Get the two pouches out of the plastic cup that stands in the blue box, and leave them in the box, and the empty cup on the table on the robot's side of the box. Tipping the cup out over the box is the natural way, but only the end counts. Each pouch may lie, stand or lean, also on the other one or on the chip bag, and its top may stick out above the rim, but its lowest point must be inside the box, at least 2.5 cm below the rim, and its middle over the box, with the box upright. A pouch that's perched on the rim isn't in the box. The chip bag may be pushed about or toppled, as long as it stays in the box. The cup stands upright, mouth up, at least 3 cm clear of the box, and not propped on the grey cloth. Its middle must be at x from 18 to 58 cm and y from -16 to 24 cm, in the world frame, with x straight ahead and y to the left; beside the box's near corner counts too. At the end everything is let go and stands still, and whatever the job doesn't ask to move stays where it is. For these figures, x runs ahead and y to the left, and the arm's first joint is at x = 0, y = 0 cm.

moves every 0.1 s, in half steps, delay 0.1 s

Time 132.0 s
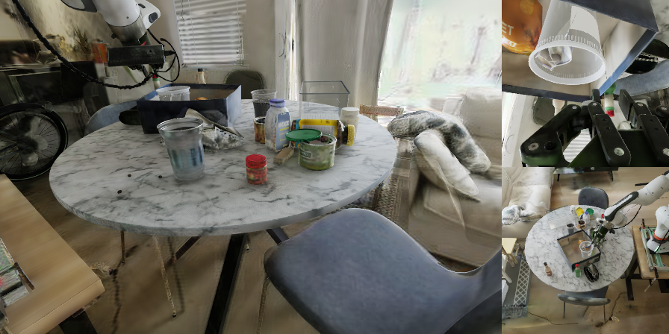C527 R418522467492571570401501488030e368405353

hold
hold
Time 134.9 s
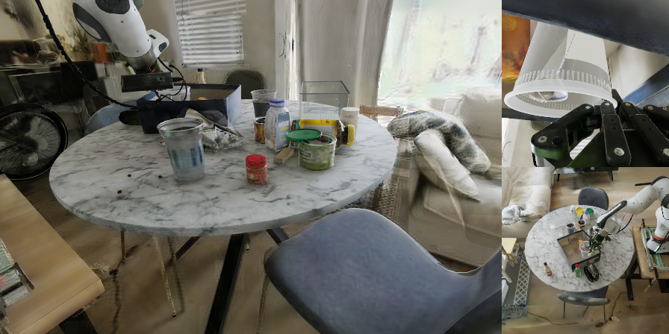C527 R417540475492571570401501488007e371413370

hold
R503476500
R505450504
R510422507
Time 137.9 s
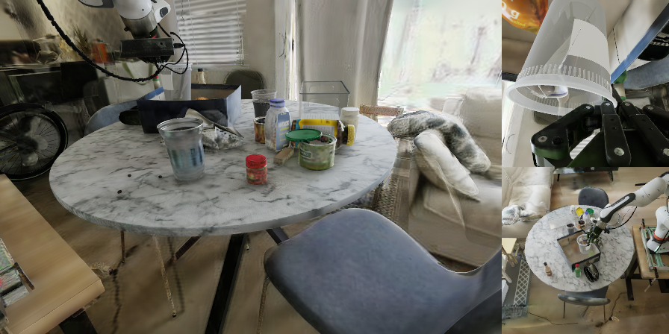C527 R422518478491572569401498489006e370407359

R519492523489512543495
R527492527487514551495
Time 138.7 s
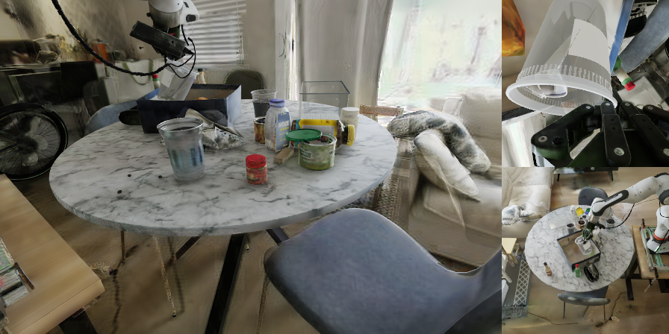C527 R428515482468571562411454507006e377412366

R540504543484514556495
R540504543482514557495
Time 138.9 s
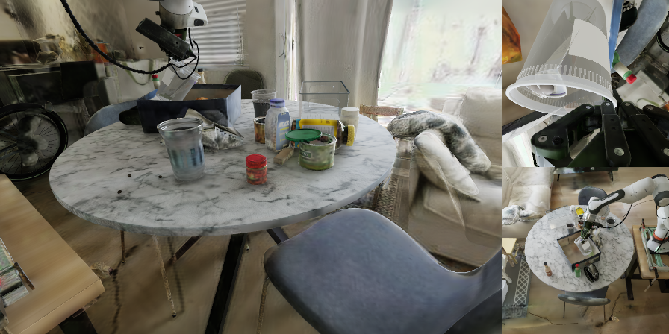C527 R431515485460569561421441515006e381416371

R539504541482514557495
R537502542482514557495
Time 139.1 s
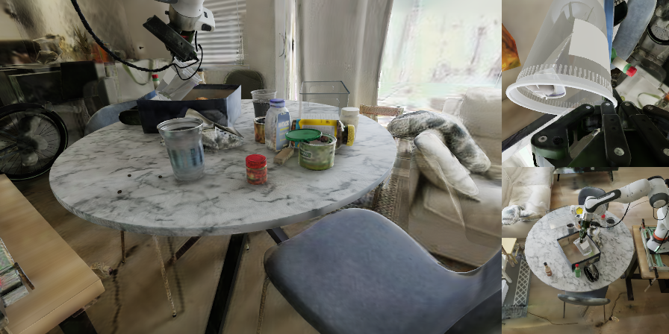C527 R434515487454566559430432521006e384420374

R535502542485514558495
R532498541486514559495
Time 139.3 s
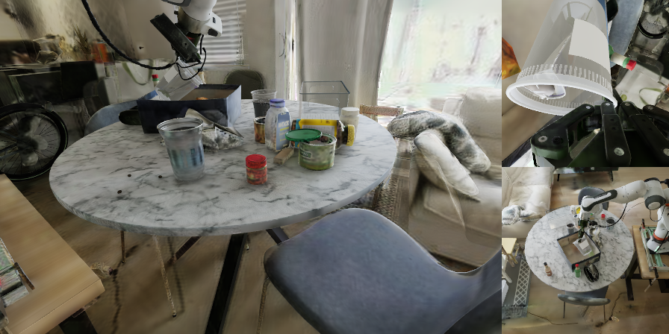C527 R436516488449564558439426528006e388424377

R530496542489516560495
R521494536494512546495
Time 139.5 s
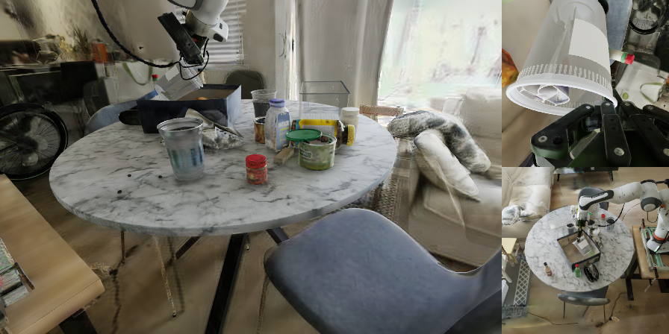C527 R438516490444560557450420534006e392428380

R519492533495512545495
R515488531495512548495
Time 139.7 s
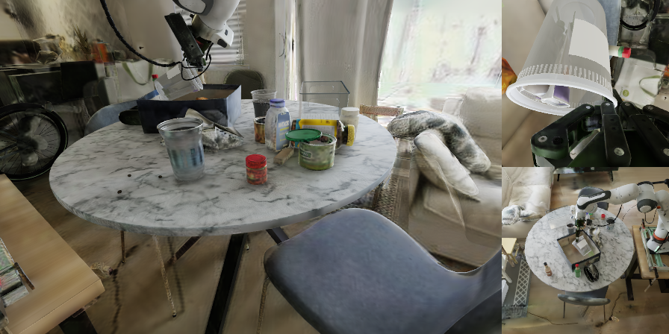C527 R440517491441557557457418537006e395431381

R511484529497510544495
R514484527495512548495
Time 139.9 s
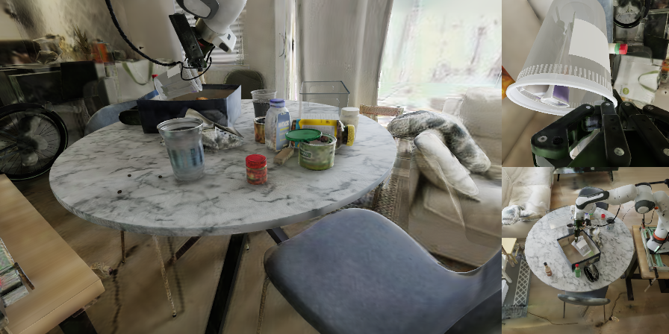C527 R440517492438553558467415542006e398435382

R516484526494514553495
R515482524493516559495
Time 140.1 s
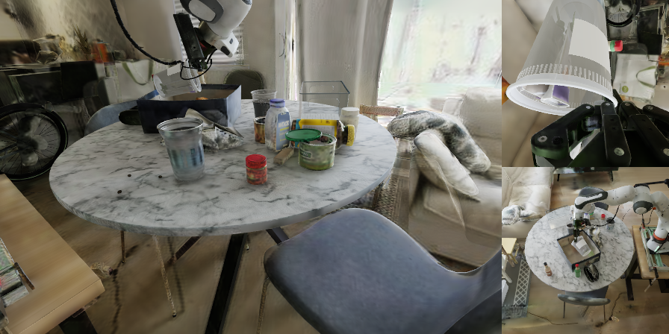C527 R441517493435549558477414546006e400438383

R513482522493516562495
R513482518492516565495
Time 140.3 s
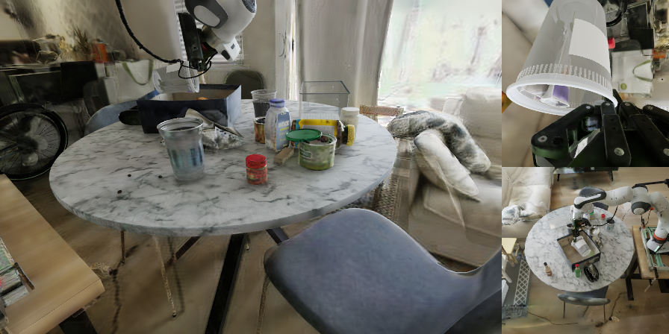C527 R442517494432543560490414550006e403441383

R510480517492516565495
R508478514492518565495
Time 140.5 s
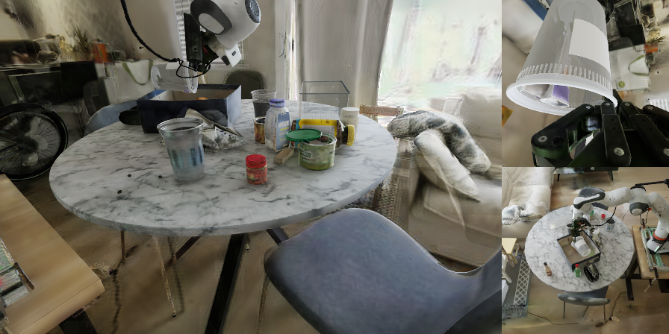C527 R442517495430536561504416554006e405444383

R508476511492518565495
R507474510492518565495
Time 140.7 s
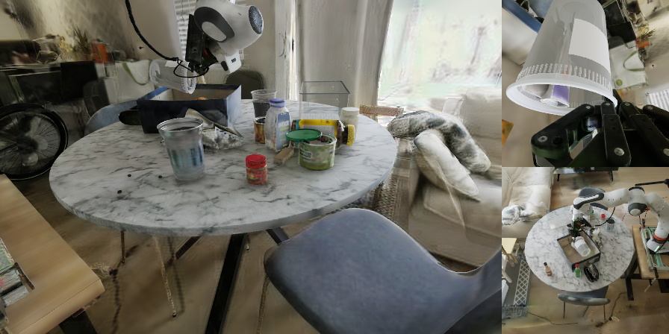C527 R442518495429529564517419556006e407446383

R507472507492518565495
R506472505497514551495
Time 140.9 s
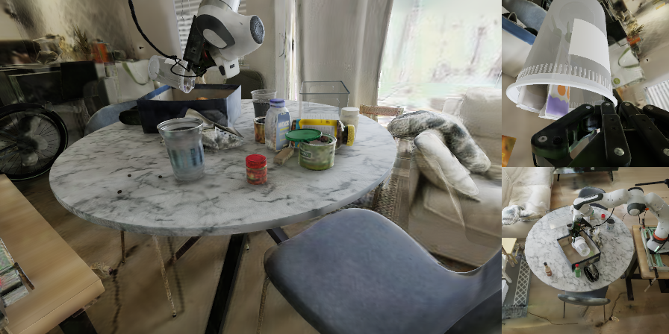C527 R442518496428524565527423558006e408447383

R507474503503508535495
R507476500506504523495
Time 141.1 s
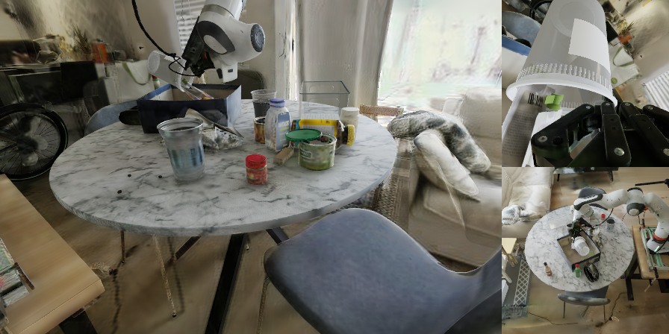C527 R442517496428518567537429559006e410448382

R506478501507504517495
R506480501508502514495
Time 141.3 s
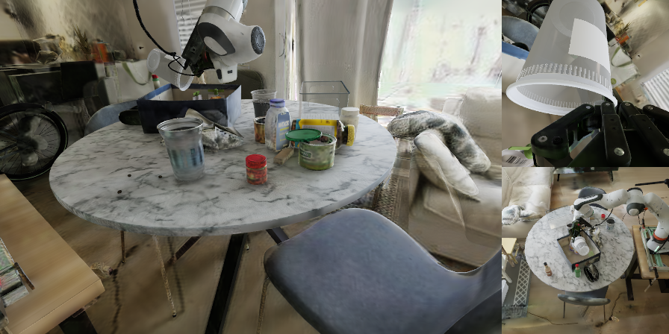C527 R442516496428517567539429559006e410449382

R504480499507502513495
R506486498505502511495
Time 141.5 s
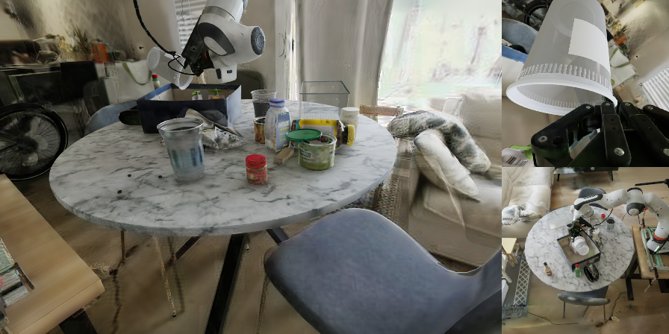C527 R442515497428515568540430559006e410449382

R506494498505502507495
hold
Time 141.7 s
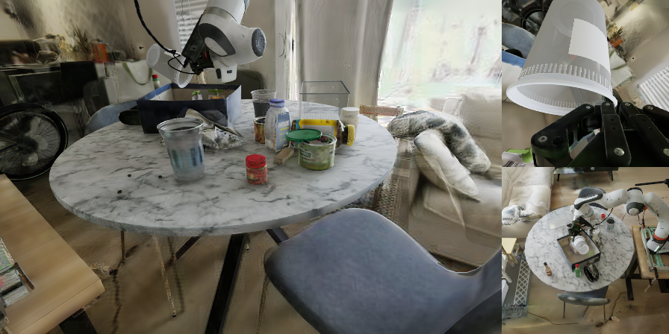C527 R443514496428512569543430557006e411449381

hold
hold
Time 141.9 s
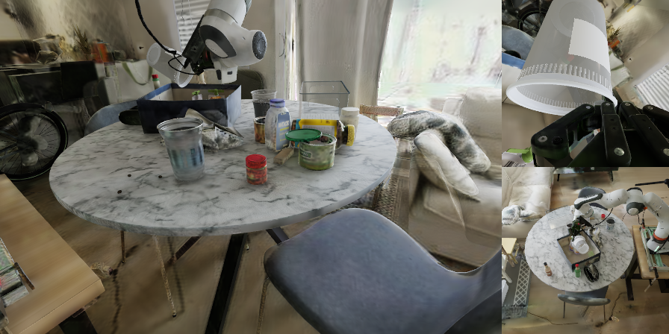C527 R443514496428511569544430557006e411449381

hold
hold
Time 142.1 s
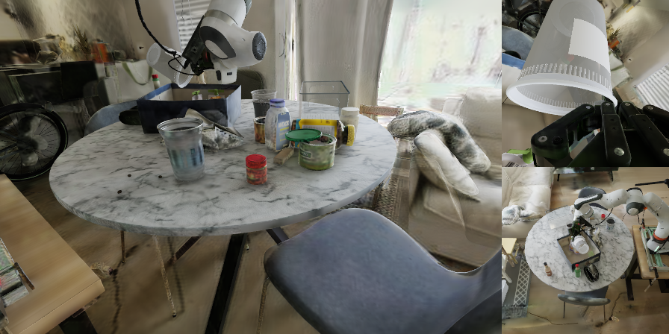C527 R443514496428510569544430557006e411450381

hold
hold
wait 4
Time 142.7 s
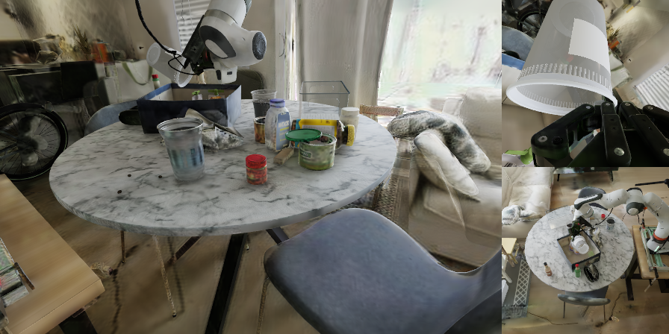C527 R443514497428510569544430556006e411450381

R492498486504496492495
R485494472511490485495
R472488451519484474495
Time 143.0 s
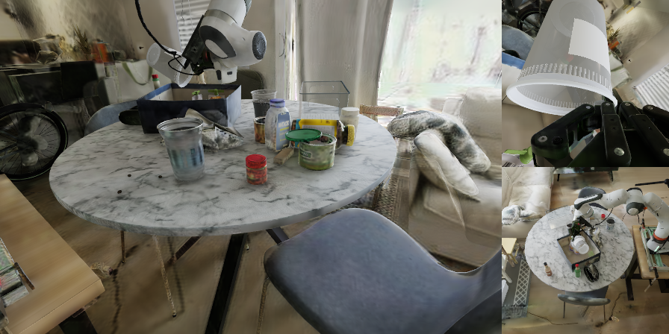C527 R443513496428510569542427555006e411450381

R462482434523478467495
R457476423525476463495
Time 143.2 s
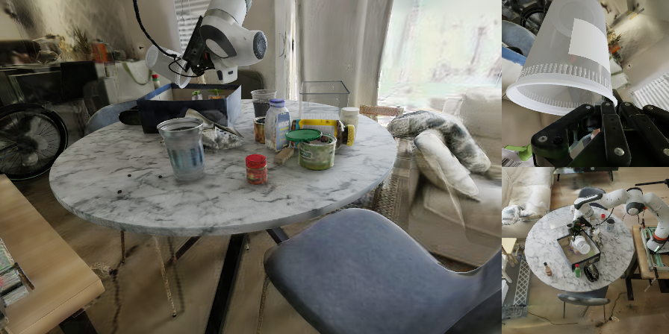C527 R441513494425512566533421552006e411449381

R454470415526476461495
R450468410528476460495
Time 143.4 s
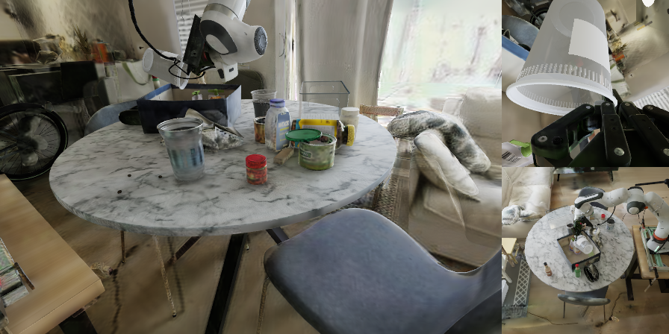C527 R440512490423514563525416549006e411447380

R448470410528476460495
R447470408528476460495
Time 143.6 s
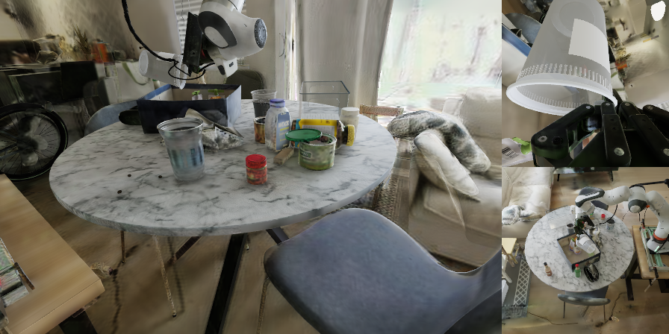C527 R437510486421517559513411543006e410443378

R444472407529476462495
R442472409529476462495
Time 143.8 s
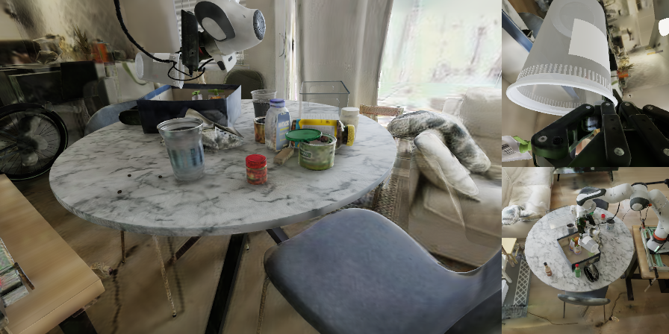C527 R434508479419521555499406534006e407438376

R441474407528474460495
R441474407530474459495
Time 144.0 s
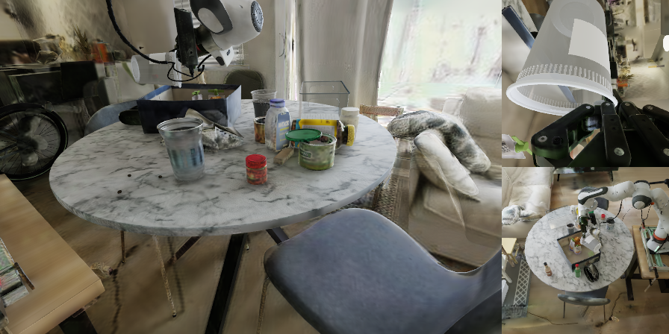C527 R432507474418524552488404526006e405433374

R439474408530474459495
R439476408530476459495
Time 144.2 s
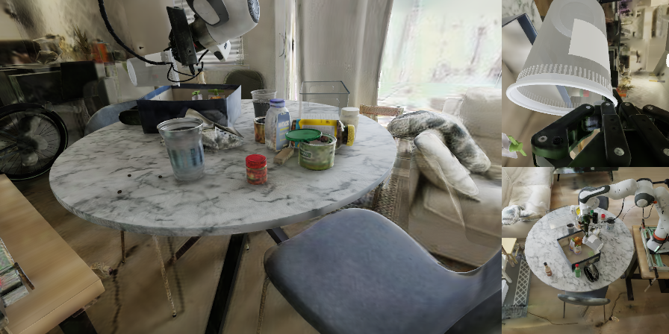C527 R429505469417529549477404517006e403429372

R441482407530476459495
R442490409530478459495
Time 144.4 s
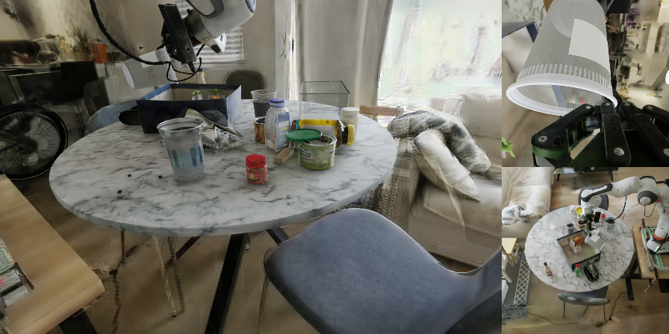C527 R426503464417532545468406508006e400425369

R442496409531478458495
R443504410530478456495
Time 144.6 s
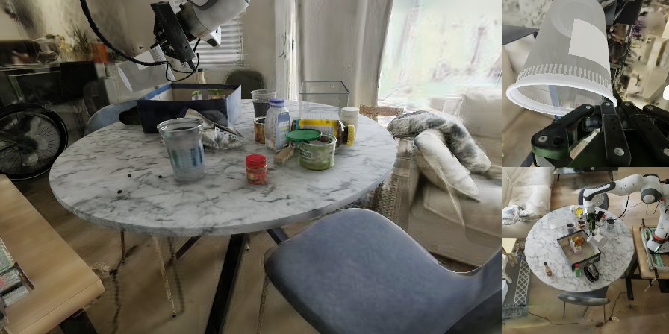C527 R423503459418536543459409498006e397421366

R442510409530478456495
R443516410530476456495
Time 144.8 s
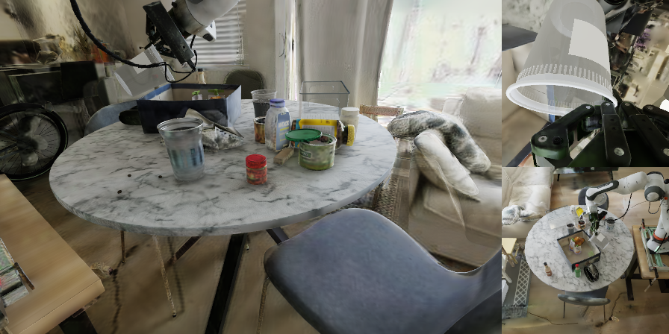C527 R420503454419541542451414488006e393417363

R442522411532476455495
R444530415532476455495
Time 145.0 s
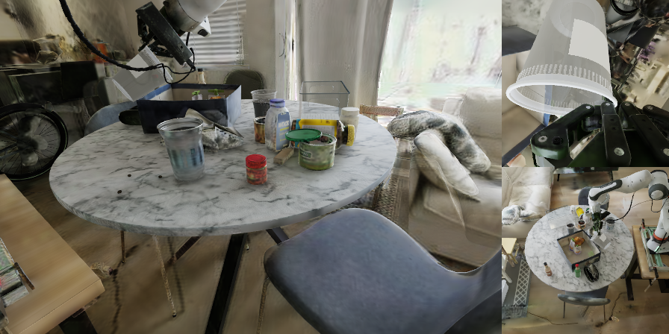C527 R418504449421545540443420478006e390413359

R444534415532476455495
R447538415532476455495
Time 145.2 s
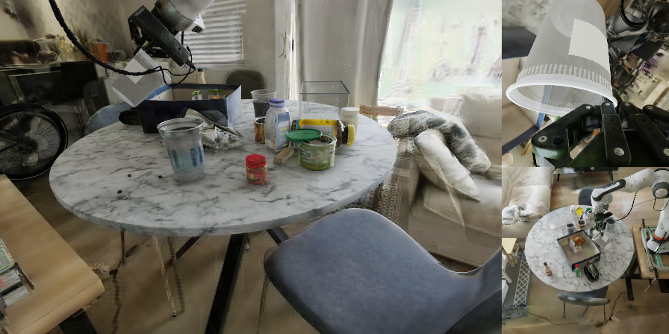C527 R415507444423550540437429469006e387410356

R447540415532476455495
R448540417532474455495
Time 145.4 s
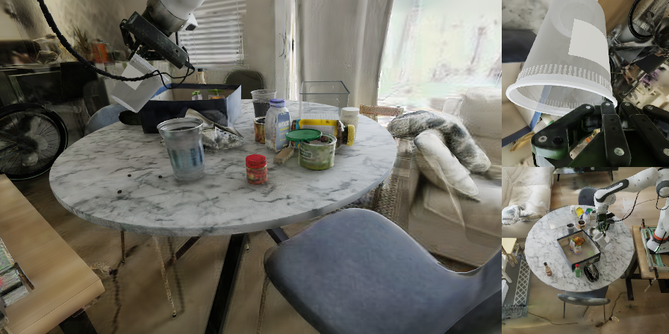C527 R413510439426554540433438460006e383408352

R448542417532474455495
R450540423532474455495
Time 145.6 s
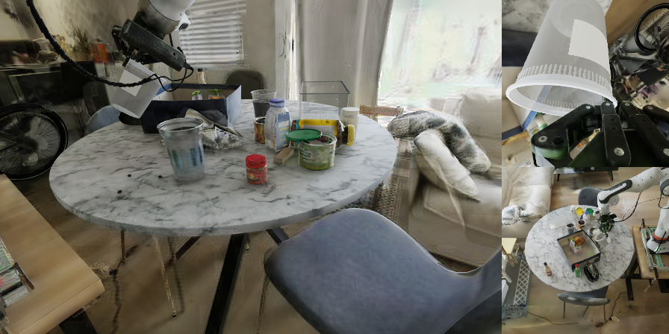C527 R410513435429558540430448451006e380406349

R451538424533474454495
R453536428533474454495
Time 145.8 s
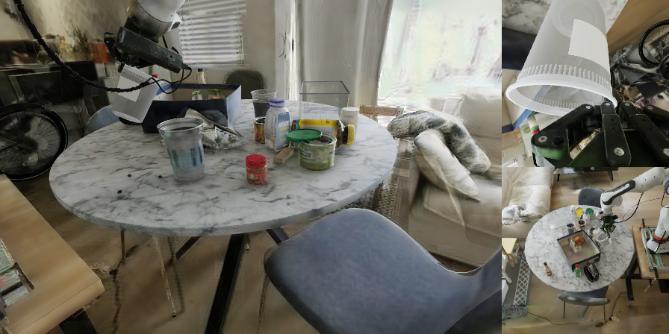C527 R408516431432561541429459443006e377404345

R454536429532474452495
R456538431532472452495
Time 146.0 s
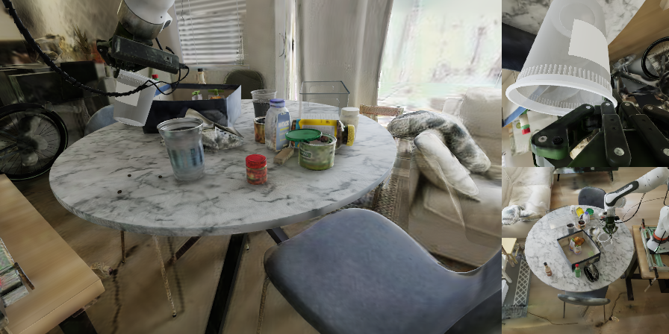C527 R406519427436564543428472436006e374403341

R455538434531472453495
R457542437531472453495
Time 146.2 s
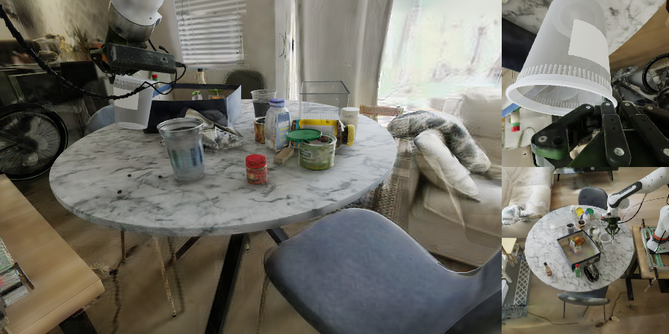C527 R404522423440567544431484430006e371402338

R461546442533474454495
R465552451524482465495
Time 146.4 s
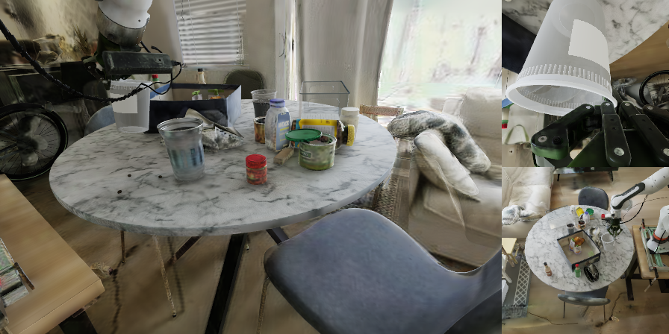C527 R403526420444570545435497424006e368401335

R468550462517488478495
R476540473508494487495
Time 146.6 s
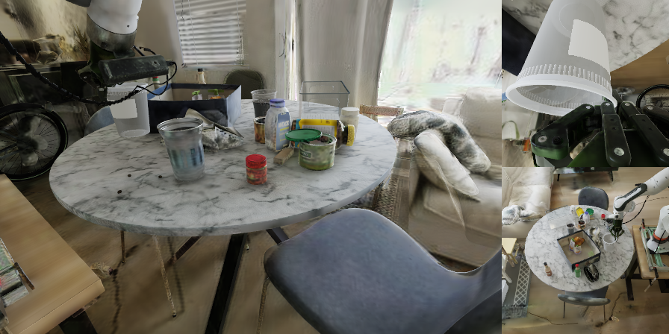C527 R401529417447571546437503423006e367401333

R483536483506496491495
R489534488504498492495
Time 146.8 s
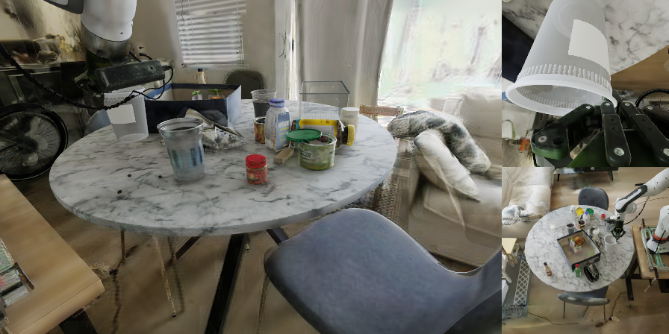C527 R400532416447571547438505422006e367401333

R490536490503498493495
R490536490
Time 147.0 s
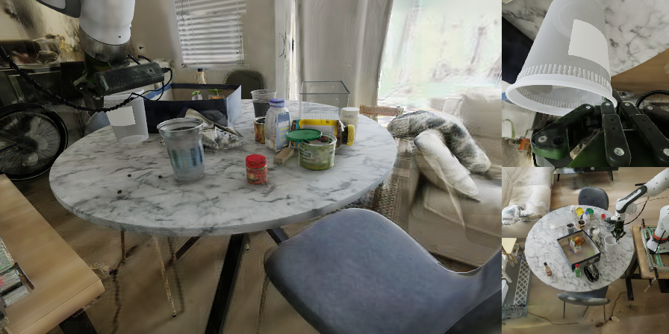C527 R399533415448571547438507422006e367401334

R490532490
R491530491
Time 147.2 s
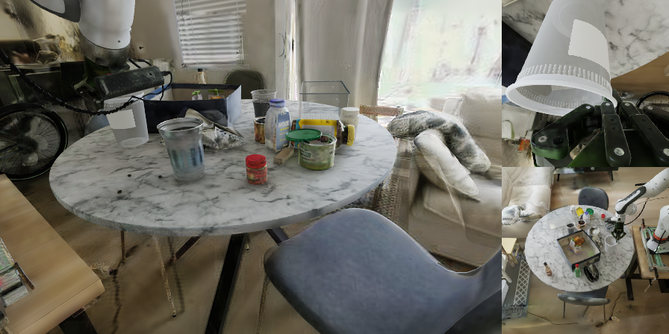C527 R399536415448571547438507422006e368401335

R493528493
R494528495
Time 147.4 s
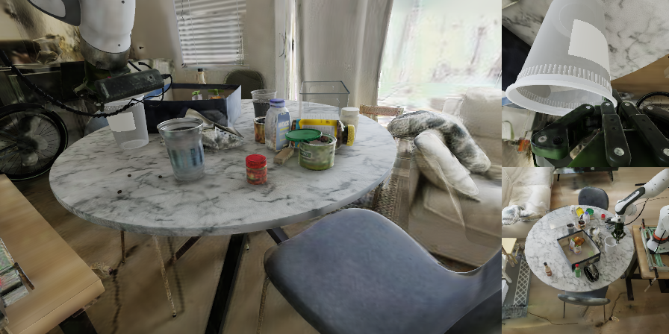C527 R399537415448571547438507422006e369401336

R494526495
R494520495
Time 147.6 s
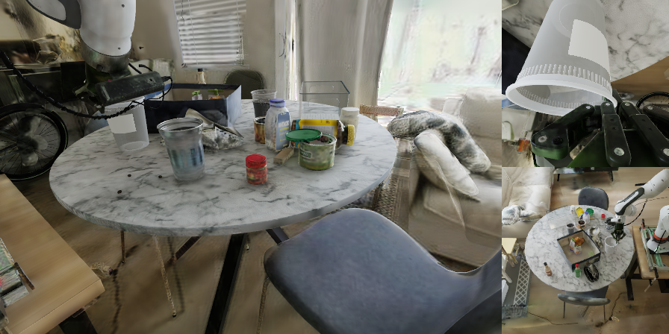C527 R399538415448571547438507422006e370402337

R495514493
R497510495
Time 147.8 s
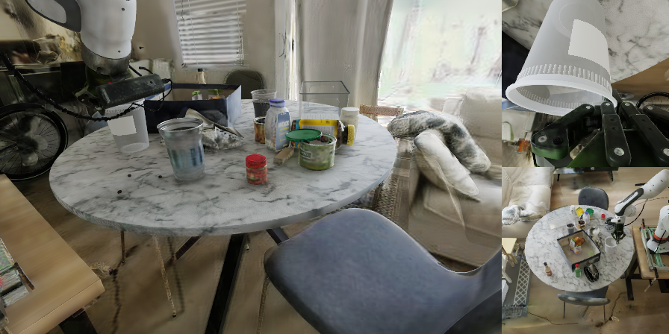C527 R399539414448571547438507422006e370402338

R498508497
R498508497
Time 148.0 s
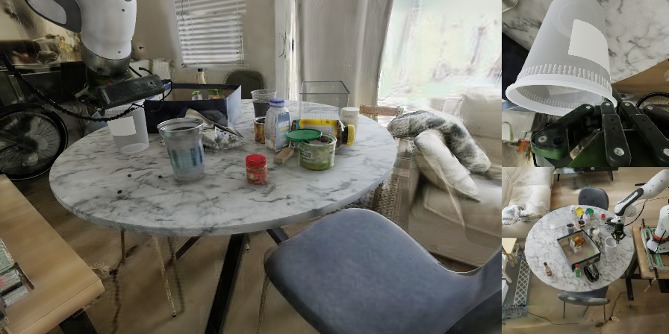C527 R399539414448571547438507422006e370402338

R495506496
R494506495
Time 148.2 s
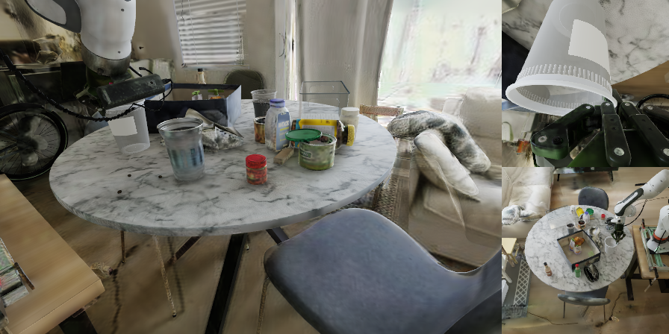C527 R399540414449572547438508422006e370402338

R495502496
R496500498
